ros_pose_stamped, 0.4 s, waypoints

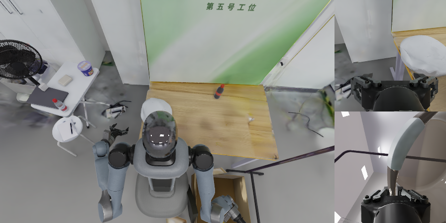R -451 -646 50, -77 -59 24, -26 -5 -96, 17. L 305 328 143, 79 -23 -57, -26 -96 2, 103. Camera -176 -24 1310, 47 0 -88, 3 -100 2
right_pose: {position: {x: -0.4507, y: -0.6463, z: 0.0496}, orientation: {x: -0.239, y: -0.568, z: 0.683, w: 0.392}}
right_gripper: {position: 0.0174}
left_pose: {position: {x: 0.3047, y: 0.3278, z: 0.1433}, orientation: {x: 0.877, y: -0.114, z: 0.461, w: 0.070}}
left_gripper: {position: 0.1032}

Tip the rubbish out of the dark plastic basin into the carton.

right_pose: {position: {x: -0.4447, y: -0.6506, z: 0.0578}, orientation: {x: -0.264, y: -0.598, z: 0.670, w: 0.353}}
right_gripper: {position: 0.0000}
